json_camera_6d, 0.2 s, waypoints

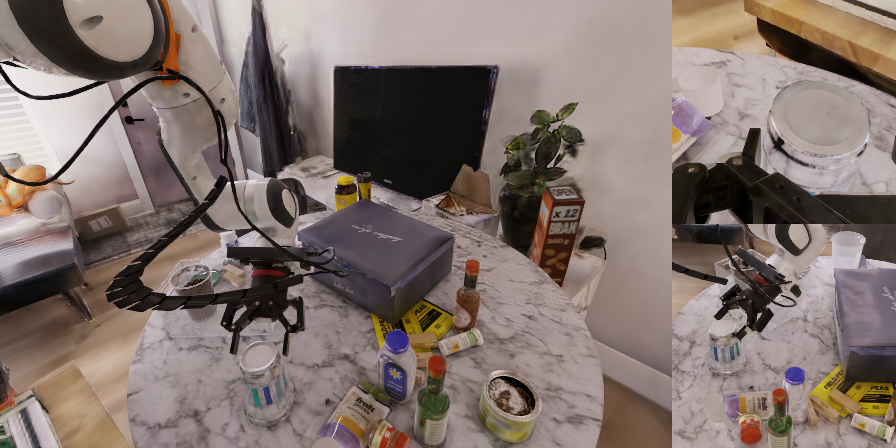R -135 231 574, -3 85 -53, -100 0 6, 89. Camera 573, -7 -88 -47
{"arm": {"position": [-0.135, 0.231, 0.574], "rotation": [-0.054, -0.534, -0.844, -0.998, 0.004, 0.061], "gripper": 0.089}}

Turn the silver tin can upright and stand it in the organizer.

{"arm": {"position": [-0.129, 0.255, 0.565], "rotation": [-0.081, -0.523, -0.848, -0.997, 0.050, 0.065], "gripper": 0.089}}
